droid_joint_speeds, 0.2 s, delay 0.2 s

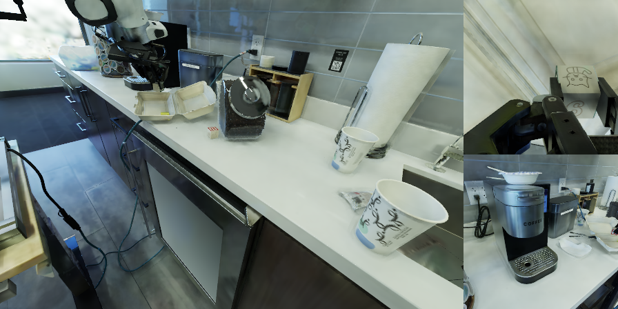R joints -56 -1 56 -141 36 158 -63, 554 13 110, 35 22 -91, -52 86 1, 30. Camera 202 -706 298, 64 54 -55, 68 -72 9

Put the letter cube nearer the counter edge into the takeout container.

[0.10, 0.18, -0.09, -0.02, -0.27, 0.17, 0.20, 1.00]
